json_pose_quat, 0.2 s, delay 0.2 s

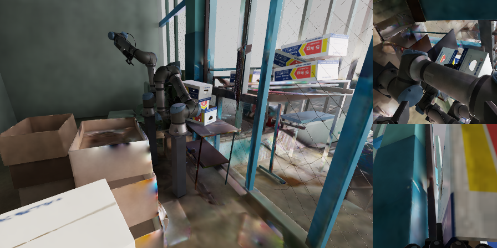R 324 131 857, 73 10 67, 17 -98 -4, 6. L 5 593 1177, 47 -58 -66, 55 -40 74, 88. Camera -677 -1432 1173, 53 78 -34, 83 -56 0
{"right": {"position": [0.324, 0.131, 0.857], "rotation": [0.088, -0.404, -0.016, -0.910], "gripper": 0.006}, "left": {"position": [0.005, 0.593, 1.177], "rotation": [0.396, 0.829, 0.380, 0.104], "gripper": 0.088}}

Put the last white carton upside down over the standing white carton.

{"right": {"position": [0.326, 0.133, 0.830], "rotation": [0.083, -0.403, -0.026, -0.911], "gripper": 0.000}, "left": {"position": [0.005, 0.593, 1.176], "rotation": [0.397, 0.829, 0.379, 0.104]}}
